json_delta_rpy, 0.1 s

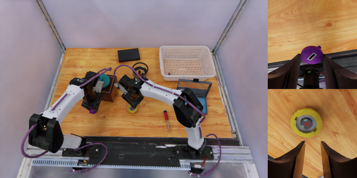R 256 17 72, 18 20 -96, 77 -63 1, 29. L 207 249 112, 13 -2 -99, -25 -97 -1, 41. Camera -167 0 976, 50 3 -86, 2 -100 -2

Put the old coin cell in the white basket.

{"right": {"position": {"x": 1.4, "y": 2.6, "z": -1.4}, "rotation": {"roll": -0.1, "pitch": -0.3, "yaw": 0.2}}, "left": {"position": {"x": 0.0, "y": -0.2, "z": 0.4}, "rotation": {"roll": 0.1, "pitch": -0.1, "yaw": -0.1}, "grip": 0.00}}
